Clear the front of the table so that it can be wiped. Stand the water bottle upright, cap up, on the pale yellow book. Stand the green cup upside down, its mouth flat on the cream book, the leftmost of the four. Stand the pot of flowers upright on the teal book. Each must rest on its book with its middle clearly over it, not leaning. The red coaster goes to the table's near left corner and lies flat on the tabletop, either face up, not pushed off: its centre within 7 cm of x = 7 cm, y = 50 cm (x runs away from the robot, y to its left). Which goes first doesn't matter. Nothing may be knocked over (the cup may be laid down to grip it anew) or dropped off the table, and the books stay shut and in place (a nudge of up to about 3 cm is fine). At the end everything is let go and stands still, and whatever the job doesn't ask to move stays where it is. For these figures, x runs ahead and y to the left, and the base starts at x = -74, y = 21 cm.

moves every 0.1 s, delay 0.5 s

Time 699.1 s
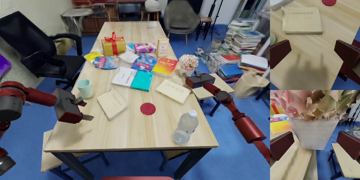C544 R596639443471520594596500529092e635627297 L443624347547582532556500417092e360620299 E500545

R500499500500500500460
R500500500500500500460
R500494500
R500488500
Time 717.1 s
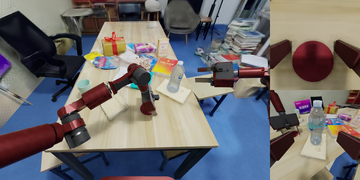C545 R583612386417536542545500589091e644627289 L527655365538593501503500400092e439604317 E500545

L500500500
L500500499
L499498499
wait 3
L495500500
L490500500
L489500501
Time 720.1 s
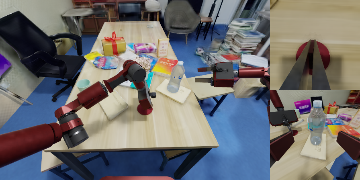C545 R583612386417536542545500589091e644627289 L522651365537593501504500400000e436605317 E500545

L500501501500500505540
L500501500500500505537
L500501500500500504516
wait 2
L500505500
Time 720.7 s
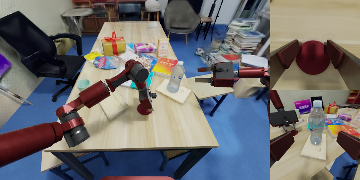C545 R583612386417536542545500589091e644627289 L522652365533594501504500400066e438603317 E500545

L500510500
L500509500
L500508500
L500504500
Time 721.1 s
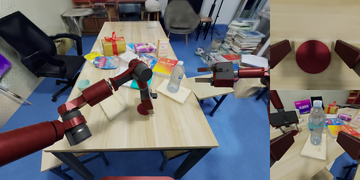C545 R583612386417536542545500589091e644627289 L522652365529596501504500400092e440601317 E500545

hold
hold
hold
L495500500
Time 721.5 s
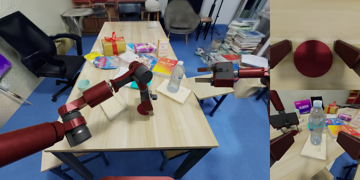C545 R583612386417536542545500589091e644627289 L522655365529596501504500400092e440602317 E500545

L489500499
L487500499
L488501499
L490501499
L493500500
L496500500501500501460e501505497
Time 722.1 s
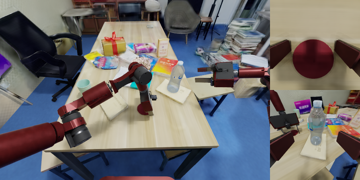C545 R583612386417536542545500589091e644627289 L522656365529596501504500400092e440603317 E500545

L499500500501500501460e503504496
L500500500500500500460
L500500500500500500460
L500500500500500500460
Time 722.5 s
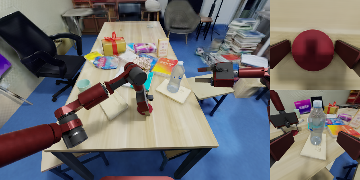C545 R583612386417536542545500589091e644627289 L517656365529596501504500400092e435606317 E500545

L500494500
L500488500
L500487500
L500487500
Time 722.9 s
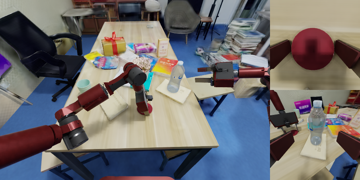C545 R583612386417536542545500589091e644627289 L516655364529596502504501400090e436607316 E500545

L500493500
L501497500
hold
hold
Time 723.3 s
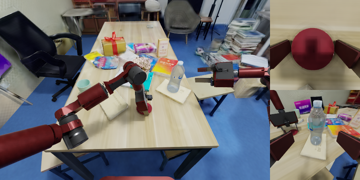C545 R583612386417536542545500589091e644627289 L515654364528596502504501400090e436606317 E500545

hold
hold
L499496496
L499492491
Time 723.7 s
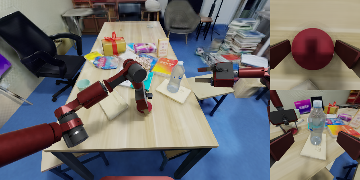C545 R583612386417536542545500589091e644627289 L515651364528596502504501400090e436605317 E500545

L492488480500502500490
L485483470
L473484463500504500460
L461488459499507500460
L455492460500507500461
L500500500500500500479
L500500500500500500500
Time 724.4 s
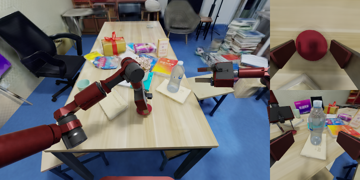C545 R583612386417536542545500589091e644627289 L513646358529596502503501400062e433608317 E500545

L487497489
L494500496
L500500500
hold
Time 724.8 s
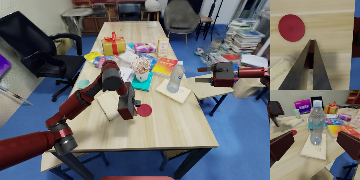C545 R583612387416536541545500589091e644627289 L500642344529596499496500400000e423617315 E500545

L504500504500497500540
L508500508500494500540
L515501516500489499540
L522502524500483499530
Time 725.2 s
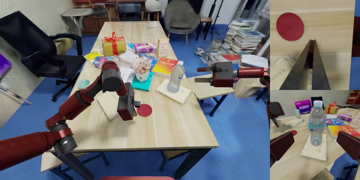C545 R583612386416536541545500590091e644627289 L499642343528596499495501400000e423618314 E500545

L525502527500481500514
L526502528500481500500
L526504528500481499500e529489495
L528505528501481499500e530487494
L524507523500485499500
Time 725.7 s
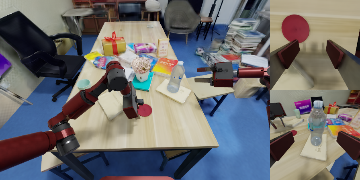C545 R583612386416536541545500590091e644627289 L504643348529596503508500400062e427616314 E500545

L520507520500488499500
L514509512500493500500
L509513506500498500500
L505516504
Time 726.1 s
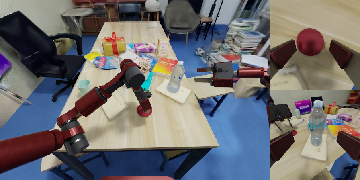C545 R583612386416536541545500590091e644627289 L515645360527596511538500407071e437611313 E500545

L503518502
L502513500
L501509500
L500504500
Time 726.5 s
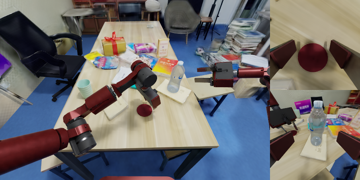C545 R583612386416536541545500590091e644627289 L522649367526595515551500414071e445607312 E500545

hold
hold
hold
L498500497
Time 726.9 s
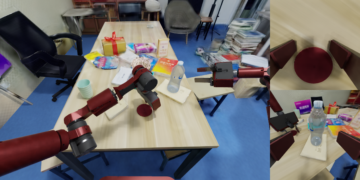C545 R583612386416536541545500590091e644627289 L523655369526595515552500415071e445608311 E500545

L495501495
L492503492501502500500
L491504490501503500500
L490506489500503501500
L493503492
L493502490499503500500
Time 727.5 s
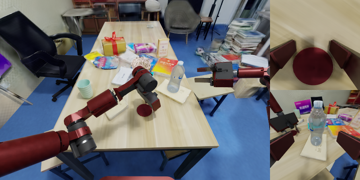C545 R583612386416536541545500590091e644627289 L523655368526595516551500414071e444610310 E500545

L491500488499505500500
L491500488500505501500
L491502487500505501500e497512492
L491504487500505501500e497513491
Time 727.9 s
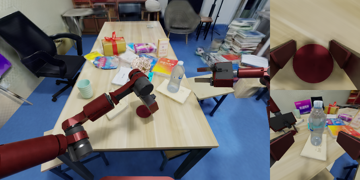C545 R583612386416536541545500590091e644627289 L521655365528595517549501413070e441614309 E500545

L491503487499505501500
L491500487499505500500
L487503482499506501500e493512493
L489504486499504501500
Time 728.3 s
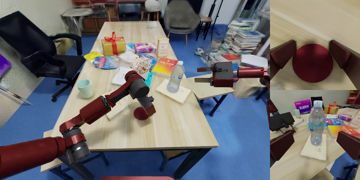C545 R583612386416536541545500590091e644627289 L517655360528595515544501410070e438618308 E500545

L491503487499505501500
L493501491500504501500
L493501492500503501500
L491500489500504500500
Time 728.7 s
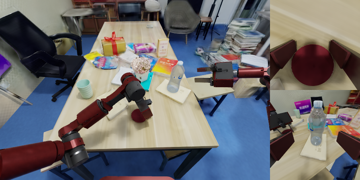C545 R583612386416536541545500590091e644627289 L514655355529595513538501408070e436622306 E500545

L490500488500504500500e497510492
L489502488499504501500e499509491
L490501488499505501500
L494501492500503501500
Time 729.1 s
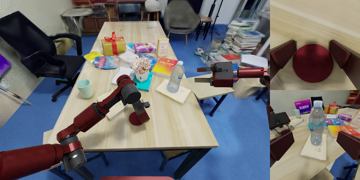C545 R583612386416536541545500590091e644627289 L511655351530595512534501406069e434626304 E500545

L493500492500502500500
L490499489500504500500
L490500488500504501500
L485502482499507501500e495511491
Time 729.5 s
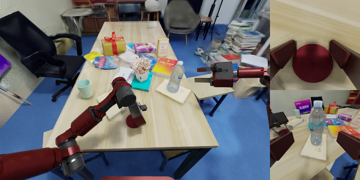C545 R583612386416536541545500590091e644627289 L507655347530595510528501404069e432629302 E500545

L488502487499505500500e497510490
L494502492
L493501493500502500500
L490501491500503501500
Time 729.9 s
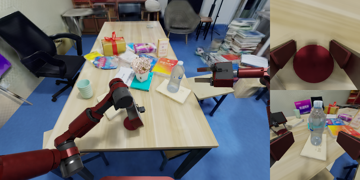C545 R583612386416536541545500590091e644627289 L504655344530595509525501403070e430631301 E500545

L489501490500503501500
L489502490500504500500
L488502490500504500500
L491500493e500505493
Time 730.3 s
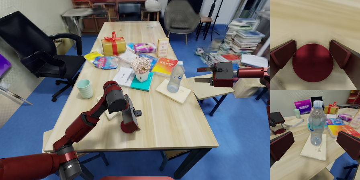C545 R583612386416536541545500590091e644627289 L500655339531595507520501402070e428634298 E500545

L491500493499503501500e502505493
L488500491499504501500
L488500491500503501500
L488500492500503501500
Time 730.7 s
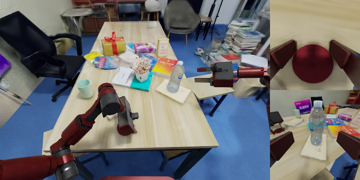C545 R583612386416536541545500590091e644627289 L496655335532595506515501401069e425636296 E500545

L481503485500506501500e489509492
L489503492
L491502494500502500500
L487500493500503500500
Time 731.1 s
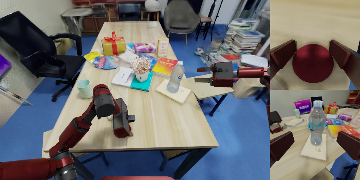C545 R583612386416536541545500590091e644627289 L492655333531595504512500401069e424639294 E500545

L485500493500503501500e493504497
L483503492499504501500
L487501493500503500500
L490500495
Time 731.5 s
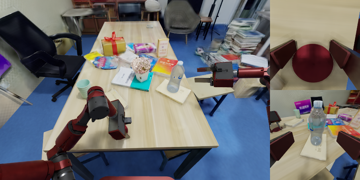C545 R583612386416536541545500590091e644627289 L488655330532595504508501400069e421641293 E500545

L489500496500503501500
L486500496500504501500
L485499496
L485500495499502501500
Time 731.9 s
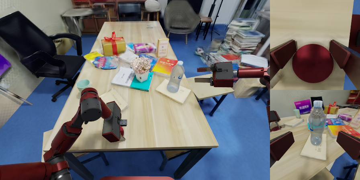C545 R583612386416536541545500590091e644627289 L483655327532595502504501400070e418642291 E500545

L486502496499503500500
L489501497
L489500498501502501500
L486501498500503501500
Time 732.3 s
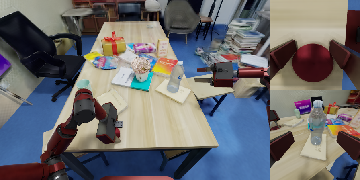C545 R583612386416536541545500590091e644627289 L478655325531595501500501400070e415643291 E500545

L484501498
L485500499500503500500
L485500499501503500500
L487500498
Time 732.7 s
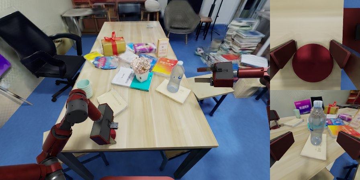C545 R583612386416536541545500590091e644627289 L474655323532595499497500400070e411644290 E500545

L488500499500502501500
L486500500
L484499500500502501500
L485498500500503500500
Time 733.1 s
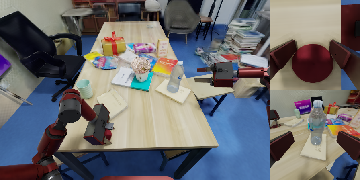C545 R583612386416536541545500590091e644627289 L468655323532595498494500400070e407645290 E500545

L485499500
L489501500
L489501501500502500500
L487500501
